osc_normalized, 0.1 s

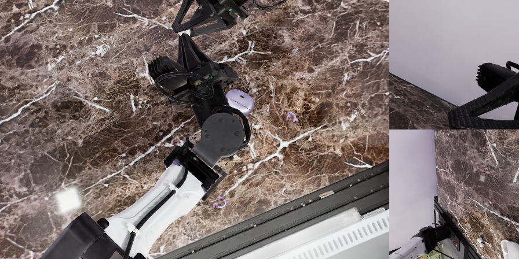R 383 2 212, -10 87 -48, 3 -48 -87, 38. L 359 11 212, 100 -3 5, -5 -82 56, 5. Camera 124 88 753, 17 -7 -98, -38 -93 0

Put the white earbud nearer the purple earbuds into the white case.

[-0.013, -0.019, 0.000, -0.010, 0.010, 0.006, 0.20, -0.001, -0.003, -0.001, 0.000, 0.000, 0.000, 0.99]
